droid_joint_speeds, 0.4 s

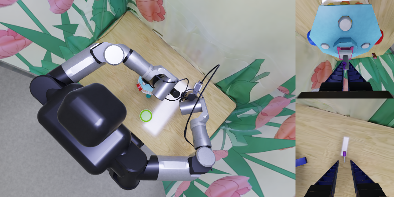R joints -62 -63 75 -93 -61 49 -50, 456 -242 61, 38 10 -92, 28 -96 1, 39. L joints -104 12 -93 -70 85 98 115, 375 42 180, 15 48 -86, -96 29 0, 12. Camera 157 -153 1235, 9 8 -99, 68 -73 0

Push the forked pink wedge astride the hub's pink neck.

[0.00, 0.00, 0.00, 0.00, 0.00, 0.00, 0.00, 0.63, 0.00, 0.00, 0.00, 0.00, 0.00, 0.00, 0.00, 1.00]
